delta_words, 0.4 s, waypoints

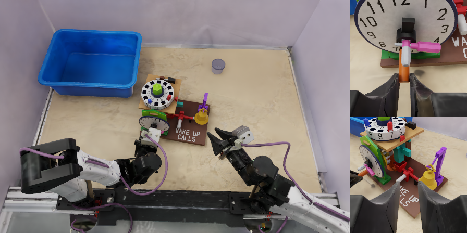R 139 752 346, -54 -6 84, 84 1 54, 24. L -84 896 378, 14 29 95, 98 12 -18, 14. Camera 963, 1 88 47, 100 -2 0

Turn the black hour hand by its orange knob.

R right 0 close 1 L left 10 up 5 away 2 tipaway 1 close 14
